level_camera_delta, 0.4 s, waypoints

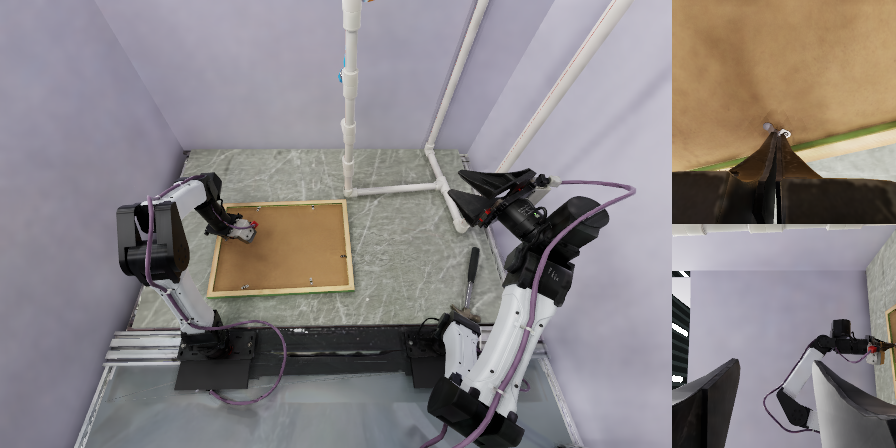R 256 433 358, -52 1 86, 0 100 -1, 52. L -337 822 446, 20 98 -5, -29 1 -96, 0. Camera 855, 2 86 52, 100 -2 0

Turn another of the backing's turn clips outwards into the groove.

R500500500500500500501 L501492504504500500500
